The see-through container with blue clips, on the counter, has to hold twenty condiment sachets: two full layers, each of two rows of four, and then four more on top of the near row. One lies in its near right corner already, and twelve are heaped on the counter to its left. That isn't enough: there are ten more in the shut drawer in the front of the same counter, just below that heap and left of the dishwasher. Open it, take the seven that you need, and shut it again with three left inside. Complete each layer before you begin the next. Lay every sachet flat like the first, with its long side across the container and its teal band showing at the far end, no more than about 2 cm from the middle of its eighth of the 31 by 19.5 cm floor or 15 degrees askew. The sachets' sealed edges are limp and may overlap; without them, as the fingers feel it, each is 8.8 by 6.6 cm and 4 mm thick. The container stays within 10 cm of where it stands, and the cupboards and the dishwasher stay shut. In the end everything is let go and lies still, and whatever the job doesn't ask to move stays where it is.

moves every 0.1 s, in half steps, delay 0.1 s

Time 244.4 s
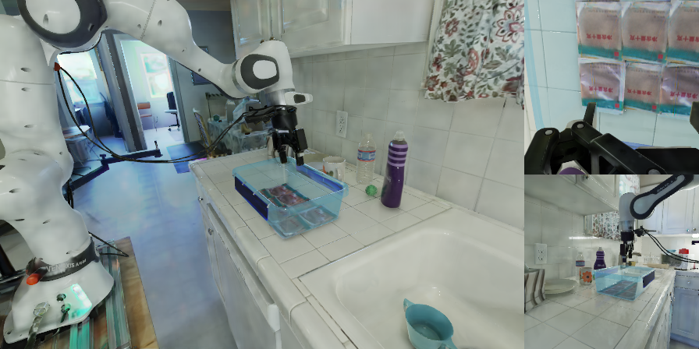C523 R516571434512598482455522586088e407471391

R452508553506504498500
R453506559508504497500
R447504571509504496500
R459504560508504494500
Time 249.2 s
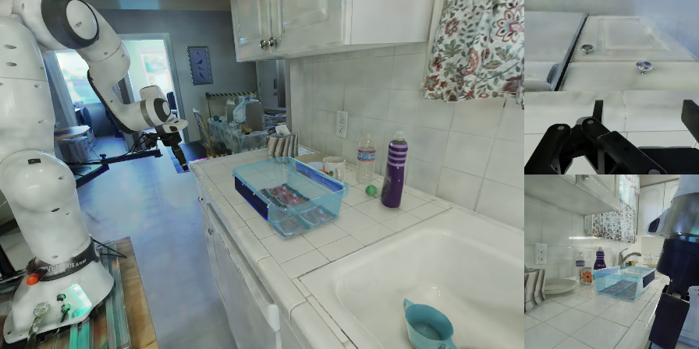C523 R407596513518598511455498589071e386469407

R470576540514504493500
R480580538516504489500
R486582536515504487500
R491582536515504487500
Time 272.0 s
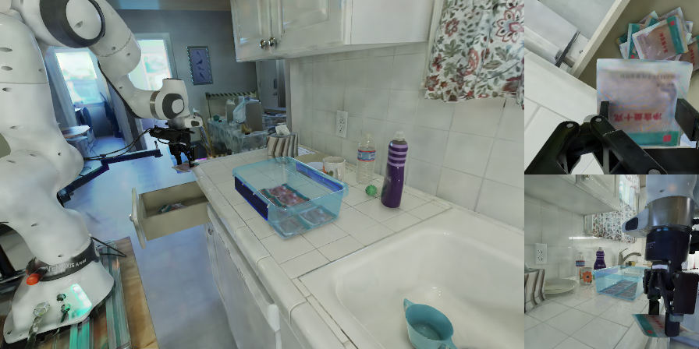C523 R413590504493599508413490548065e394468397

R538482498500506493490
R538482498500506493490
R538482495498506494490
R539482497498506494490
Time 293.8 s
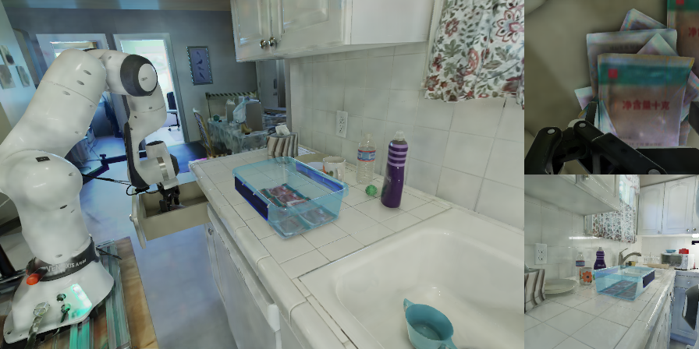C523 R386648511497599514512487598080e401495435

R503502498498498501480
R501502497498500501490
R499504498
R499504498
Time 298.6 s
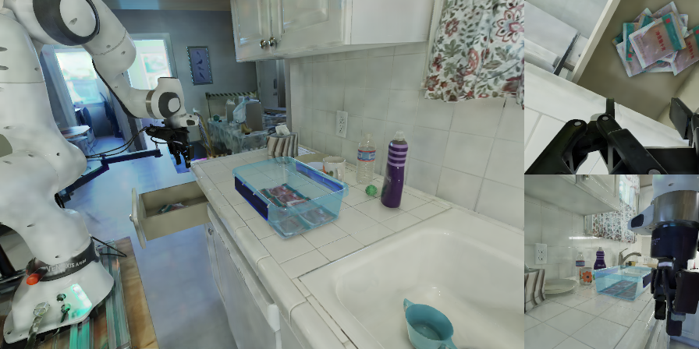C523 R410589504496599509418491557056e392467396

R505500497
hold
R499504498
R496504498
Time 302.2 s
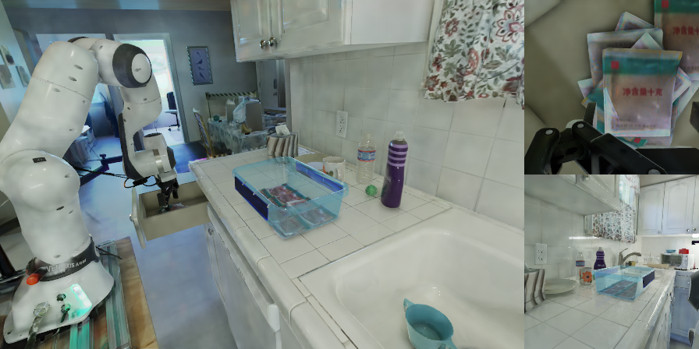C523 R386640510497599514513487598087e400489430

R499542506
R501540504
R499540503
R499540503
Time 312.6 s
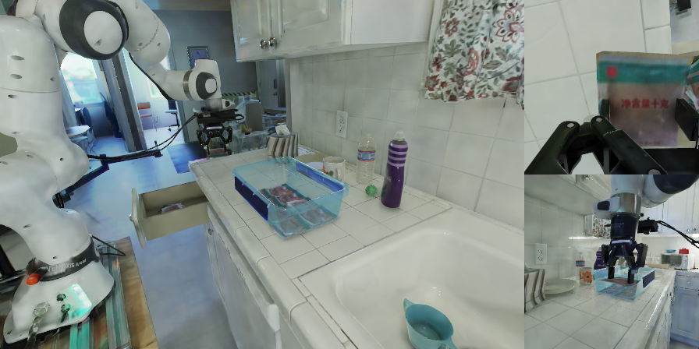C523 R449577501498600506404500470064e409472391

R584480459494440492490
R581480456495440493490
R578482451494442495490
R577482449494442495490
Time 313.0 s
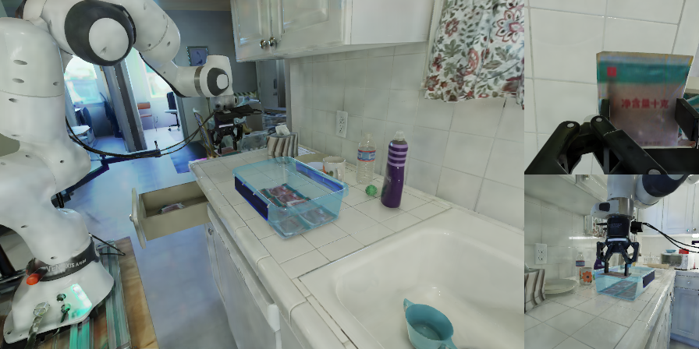C523 R461575495499600504417501444064e414474388

R575486446494442495490
R572488443494440495490
R569490438494440495490e517508471
R568490436494442495490e514506471
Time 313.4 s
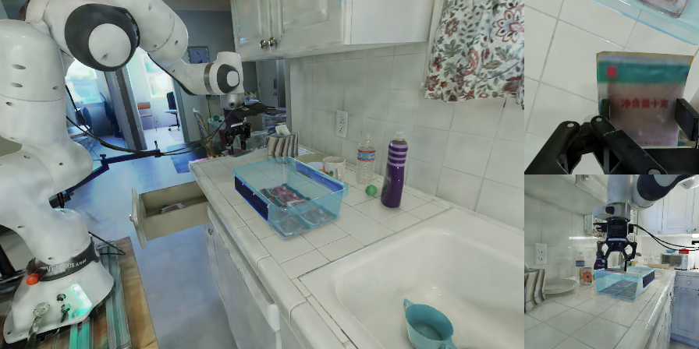C523 R471574488499600503436502423064e418476384

R567490434494442495490
R567490434494442495490
R567490434492440496490
R567490434492440496490
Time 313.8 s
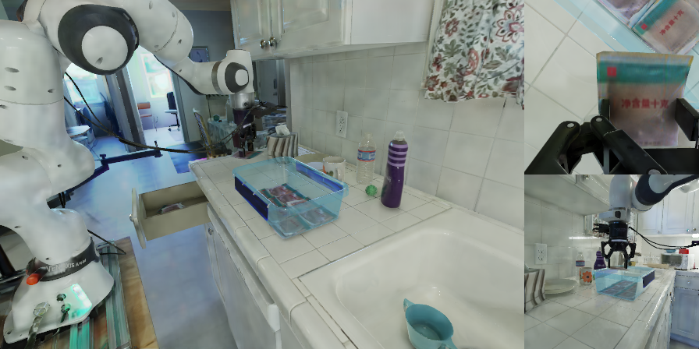C523 R481574479500600502461501408064e420477379

R567492434492442496490
R567492434493442497490
R567492434493442497490
R567490434493442497490
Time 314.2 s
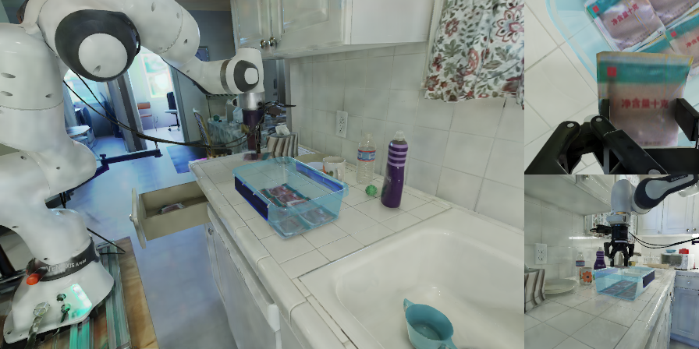C523 R490574469500600500489500401064e423479374

R567490434493442497490
R567490434493442497490
R566498437494442499490
R566504437494442499490
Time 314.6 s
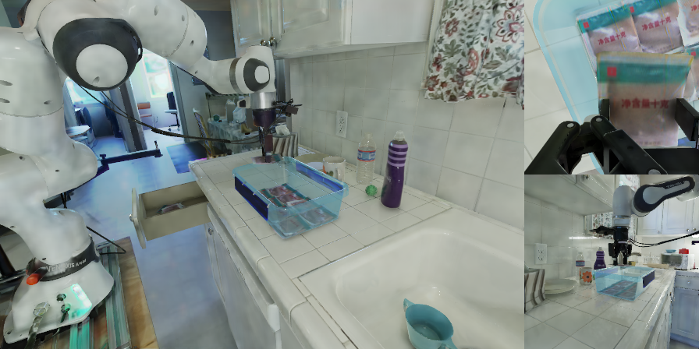C523 R499574460501600498518498402064e426482370

R561524443494452499490e531532474
R560544449494462499490
R547566463494476499490
R539582475494486499490
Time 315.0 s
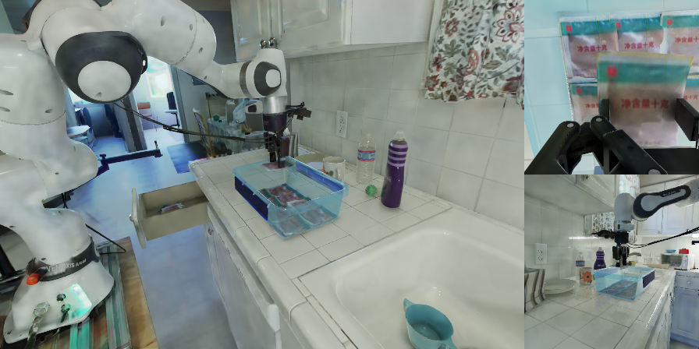C523 R507578452501600498540497408064e429486365

R530570491496492498490
R527574501496494498490
R527572503495494496490
R527562503497496495490
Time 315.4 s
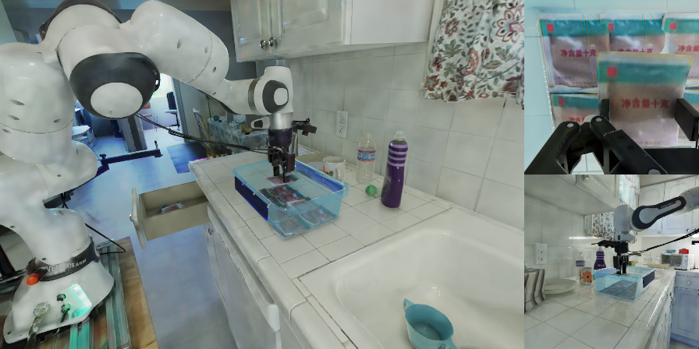C523 R509590449499600497543498410064e434491364

R531556506497498495490e532542507
R532548504497498495490e532540507
R532534504497500495490
R532530504497502495490
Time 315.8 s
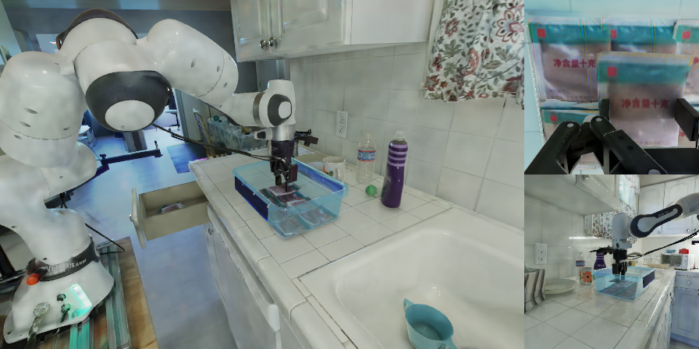C523 R511598450498600496545498411064e438496365

R532526504495502493490
R532522504495502493490
R528516502495502493490
R528514502497502492490
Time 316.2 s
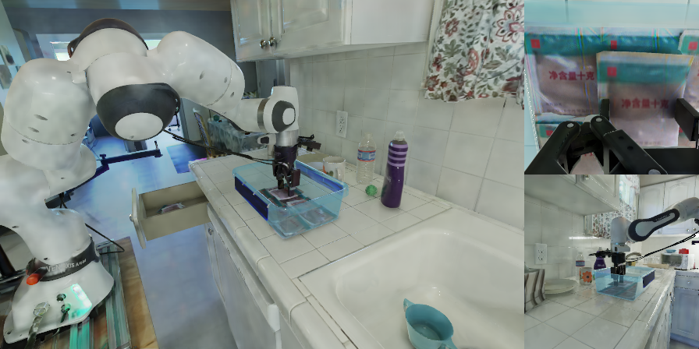C523 R513602451498600497545498411064e441500365

R528514502497502492490
R528516502495502493490
R528518502495502493490
R527514503495502493490e513522508
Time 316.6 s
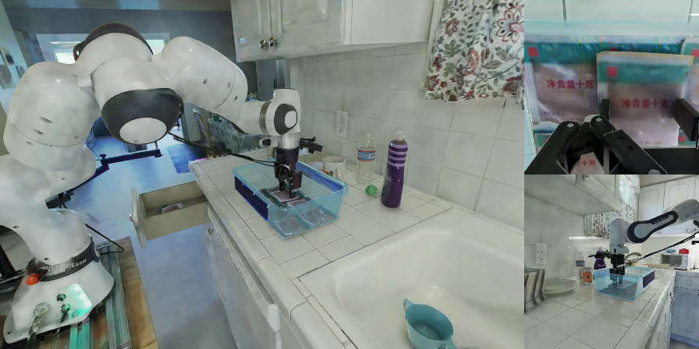C523 R514604451497600497545498411064e442502366

R524508500495502493490e511518505
R520504498495502493490
R516500499495502493490
R513496498495502493490
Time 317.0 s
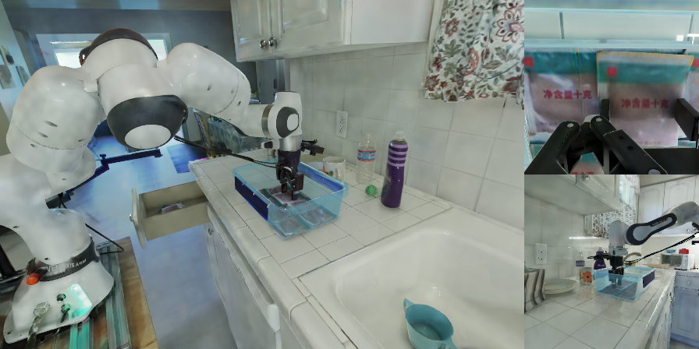C523 R516606452498600497545498411065e443504366

R512494499495500493490
R509496499
R506498498
hold
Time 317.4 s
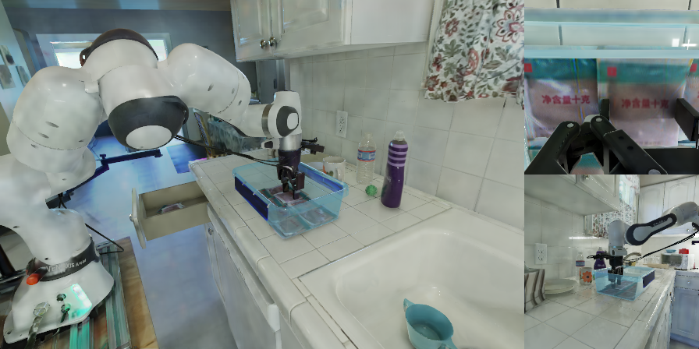C523 R517606452501600496545496411065e443504367

hold
hold
hold
hold
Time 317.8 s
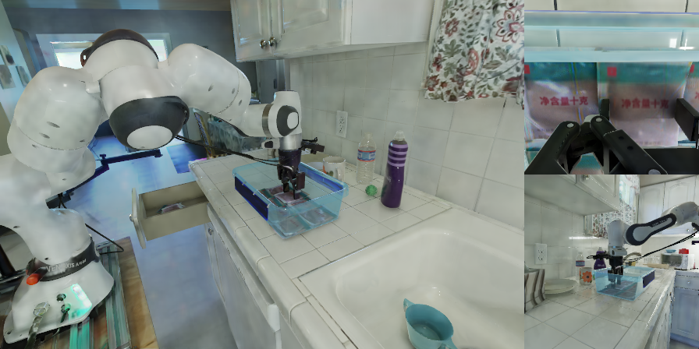C523 R518606451501600495545495411065e444504367

hold
R500500500500500500514
R500500500500500500507
R500500500500500500507
hold
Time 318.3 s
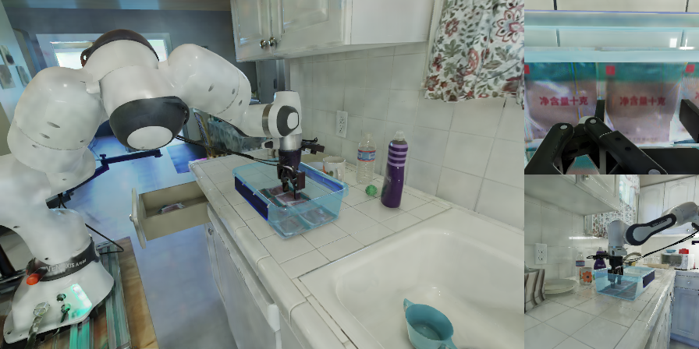C523 R518606451501600495545495411071e444504367

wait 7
R497482499
R494464499
R485420496
R476382490
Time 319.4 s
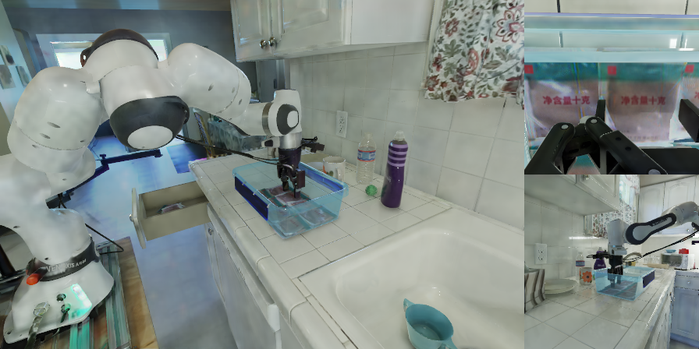C523 R518604452501600495545495411071e443503367

R460354484
R449340479499500498500
R434366492499510498517
R422398503499520498517
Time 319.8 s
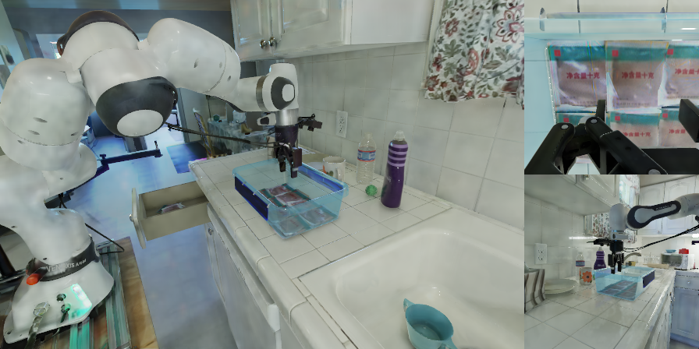C523 R515583454502600498543497410072e438497365

R419442512497534499514
R422472520497546499505
R427492524498552501500
R432502528500556500500
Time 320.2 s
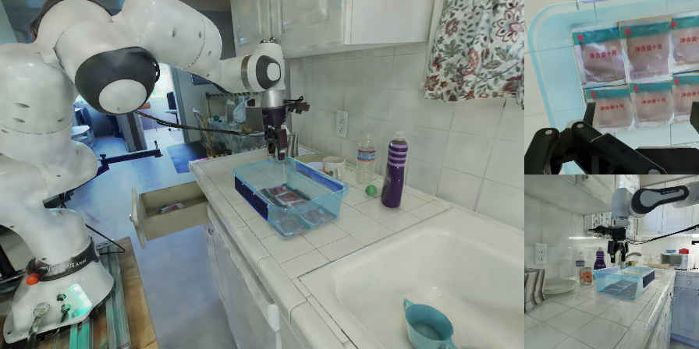C523 R505572458502600498528497404088e432488366

R436504534502556499500
R440504539502558499500
R441502541501558497500
R444502541501558497500
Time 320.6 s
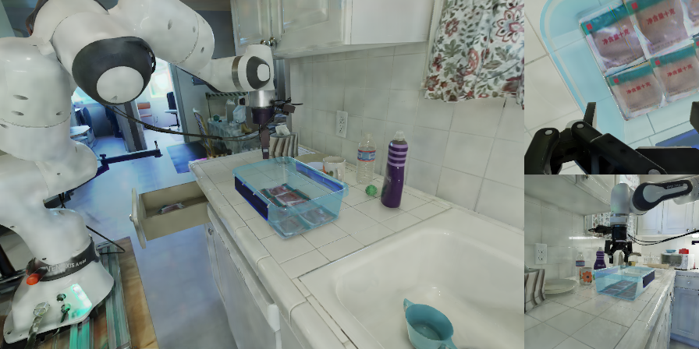C523 R496572465500600498500498400088e430485369

R445504540501558497500
R449504538501558497500
R450504537501558497500
R451504539501560494500
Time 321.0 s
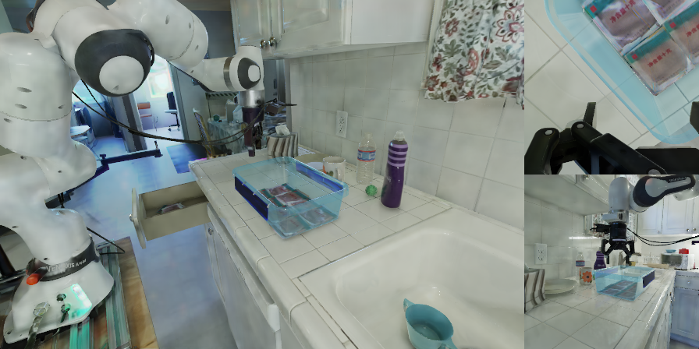C523 R487572473499600499472499404088e427483373

R451504539501560494500
R451504539499560496500
R452504536501560497500
R453504537501560497500
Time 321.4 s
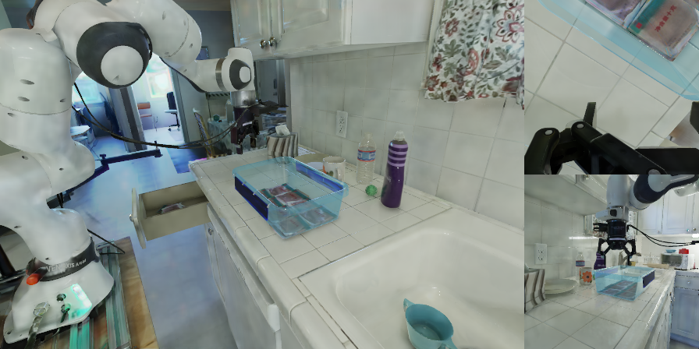C523 R479573482499600500446499416088e425481378

R452504536501560497500
R452506536501560497500
R451506534501560497500
R451508531501560497500e444466539
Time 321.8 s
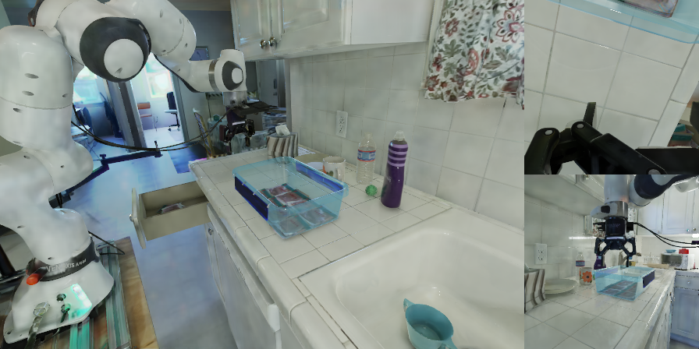C523 R471573489498600501424499435088e422479383

R449508528501560497500e442466535
R449510525499560496500
R447510522499560496500
R445512519501560494500
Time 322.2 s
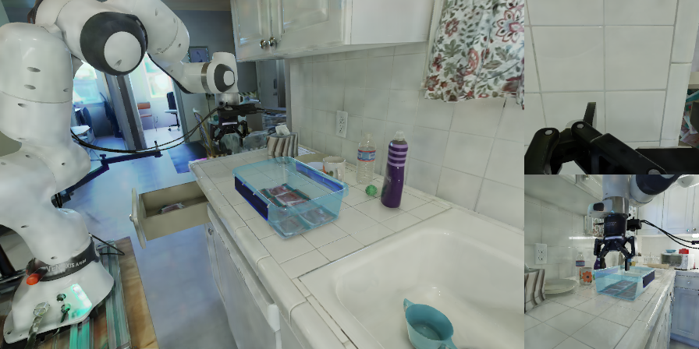C523 R462574496497600502408497460088e418477388

R444514514501560494500
R444516510501560497500
R444518507501560497500
R445520504501560497500
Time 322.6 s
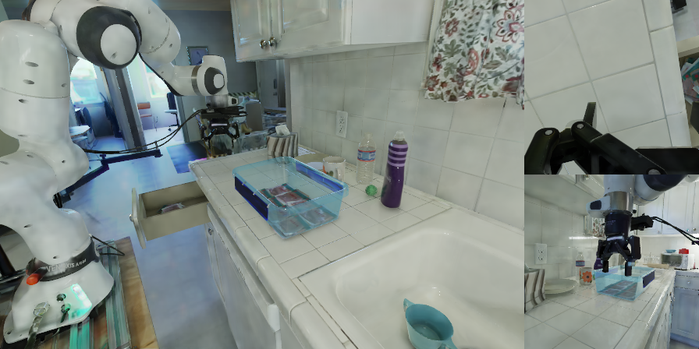C523 R451575502496600503401497487088e414475392

R444522500501560497500
R443522498501562497500
R442524494501562497500
R443524491499562496500
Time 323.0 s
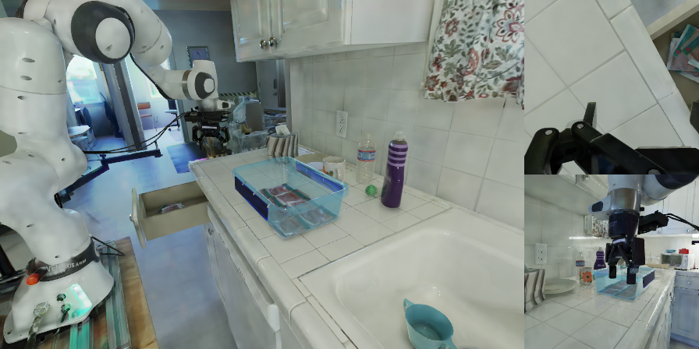C523 R441578505495600504401495516088e410473394

R443526488499562496500
R444526485499562496500
R444526483501562497500
R446526482499560498500
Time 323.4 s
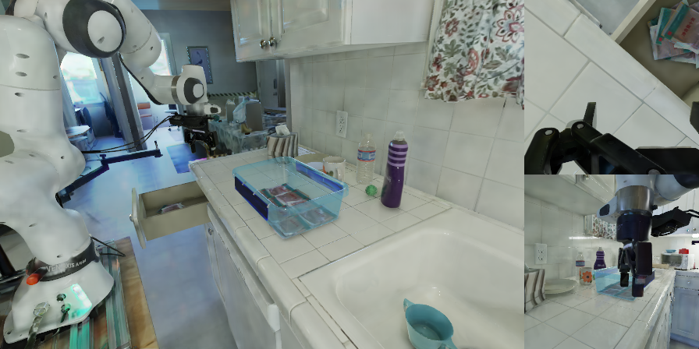C523 R430581507495600505410494544088e404471396

R448528480499560498500
R447528483501562497500
R447528483501562497500
R447528483501562497500
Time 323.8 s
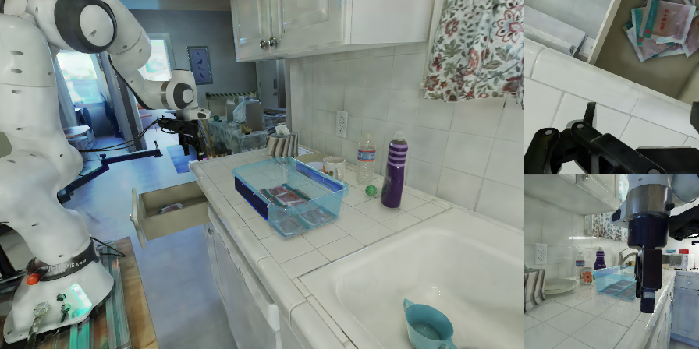C523 R419585507495600505426492567088e399469398

R447528483499562498500
R448528485499562498500
R448528485500562500500
R448528485502562499500
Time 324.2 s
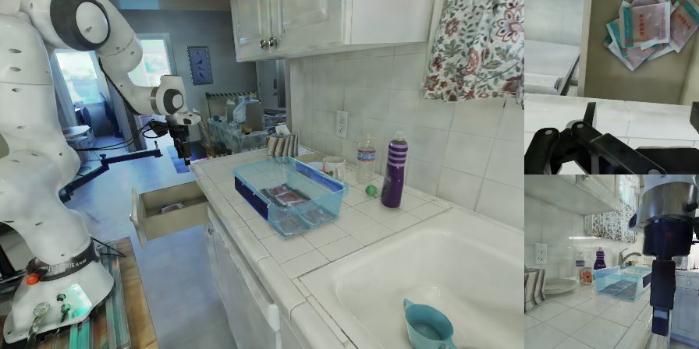C523 R409589508495600506449492586088e395469399

R448528485502562499500
R448530485500562500500
R452534487500562500500
R456540489500562500500
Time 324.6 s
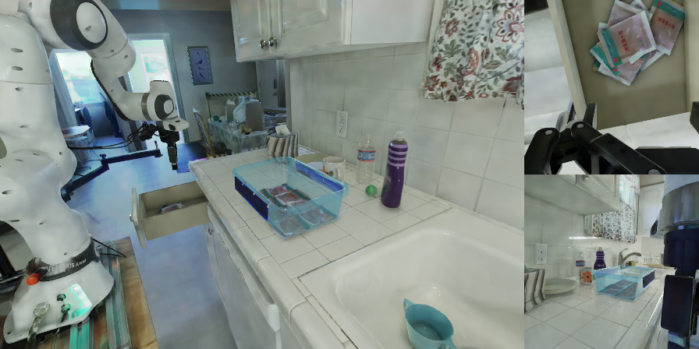C523 R398592508494600507476492597088e393468401

R464550491500562500500
R470560492501560502500
R478570496502558503500
R482578498501558504500
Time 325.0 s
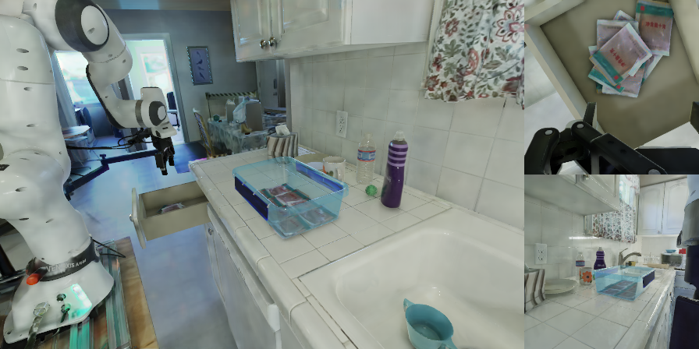C523 R390598509496600508506492600088e392469404

R487584499502558506500
R491586501500558507500
R494586502500558507500
R495584503500558507500
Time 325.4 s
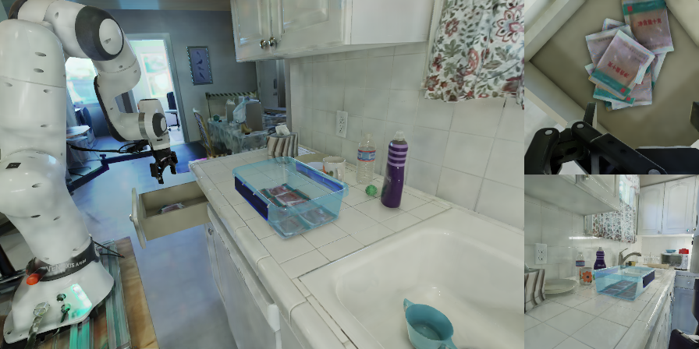C523 R387609509496600509534493594088e396473410

R495582506500558507500
R495578511501558509500
R496578512503558508500
R498578511502558506500e489536558
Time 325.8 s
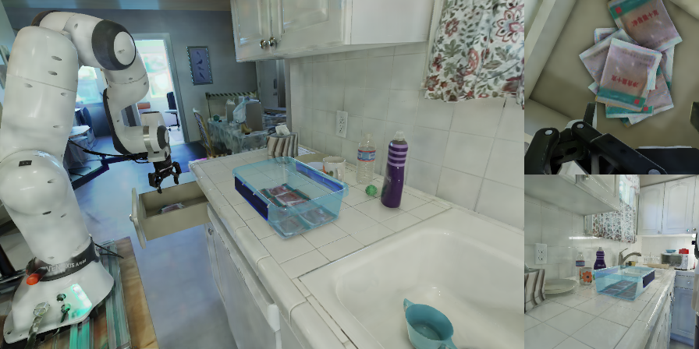C523 R386620510495599510560495580088e398478418

R500558507501542504500e482526544
R501552504502526503500
R502544503502516503500
R506544501502512503500
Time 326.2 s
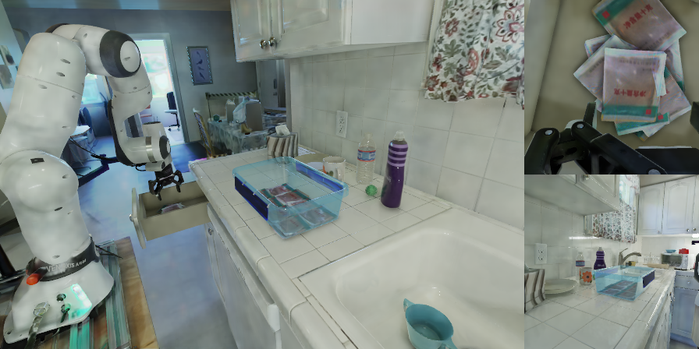C523 R385629511495599510573496568088e397482425

R507542500501510502500e486520529
R507538500501508502500e482518527
R504532499501506502500
R503526501
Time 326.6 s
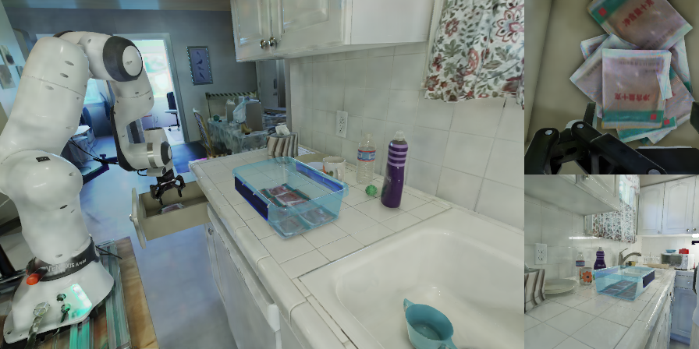C523 R385635511495599510576497565088e395485429

R507524500
R509524499
R509524499502504503500e484510516
R508518497e482506513
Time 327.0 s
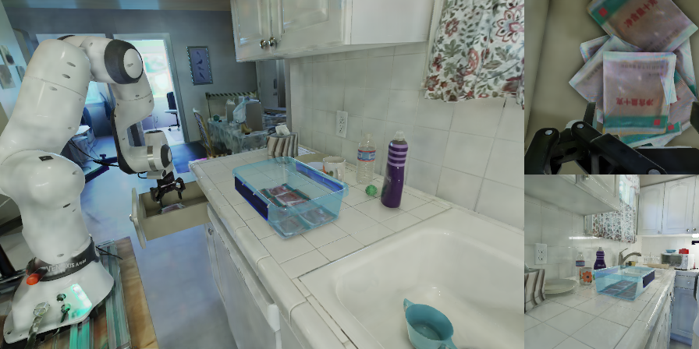C523 R385638511495599510576497565088e394487431

R506512498
R505506497
R508504497
R511502495
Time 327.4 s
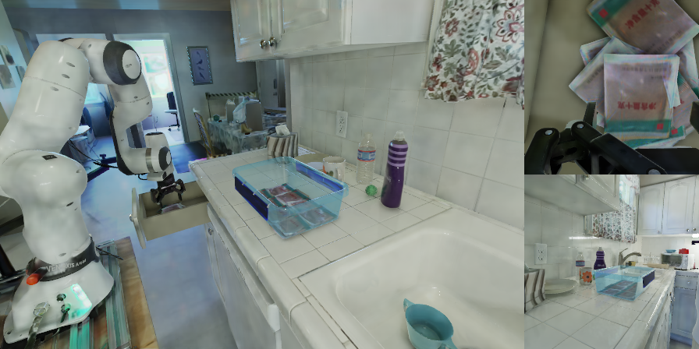C523 R384640511495599510576497565088e392488432

R511502495
R508502494
R503502493
R499502491
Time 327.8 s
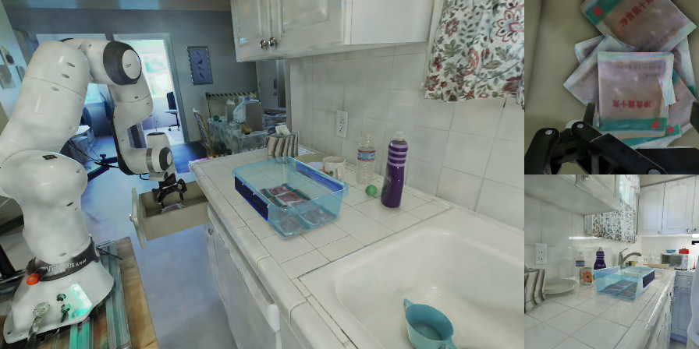C523 R386640512495599511577497564088e392488433

R497500492
R497500495
hold
hold
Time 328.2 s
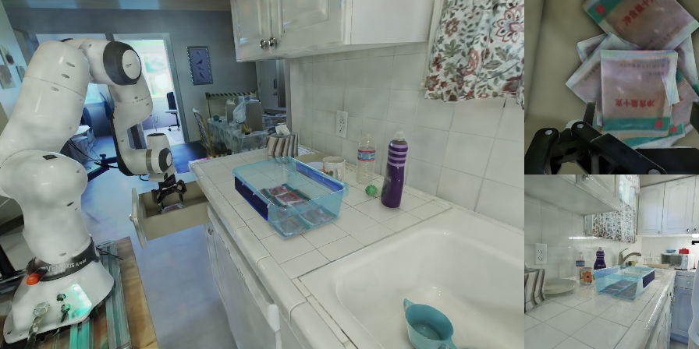C523 R385640511494599511577497564088e392488433

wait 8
R500510500
R501522502
R501530502
R497536502
R495538503e491526526
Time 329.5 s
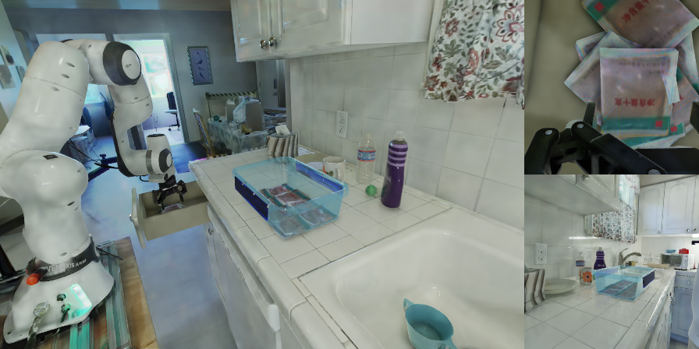C523 R386641510495599511577497564088e392488433

R496536505e489526527
R496534508
R497534509
R498532511
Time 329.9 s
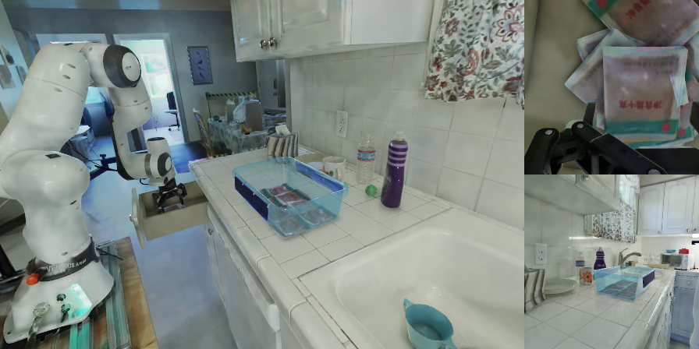C523 R385645510495599511577497563088e390490435

R501526512
R500522514
R500518514
R500516514
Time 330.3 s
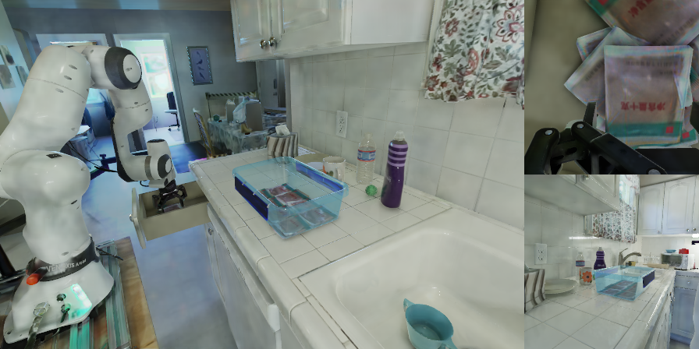C523 R385646509495599511577497563088e390491436

R499516513
R498516511
R500516510
R498512508
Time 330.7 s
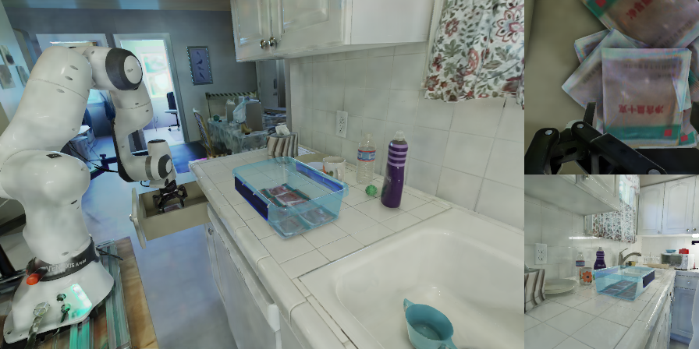C523 R385647510495599511577497564088e390492437

R499508506
hold
hold
R499496498
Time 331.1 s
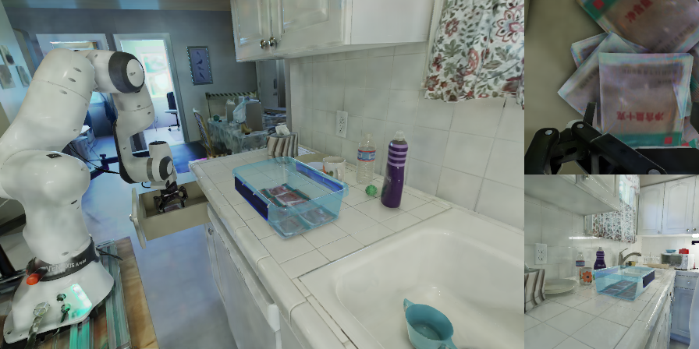C523 R385649511494599511577497564088e390494438

R501496497
R501496497
R501496497
R501496497
R501496497
R501496497
R501496497
R501496497501500502500
R501496497505500504500
R502496496505500504468
R500498493503500505468
R497498492501500504470
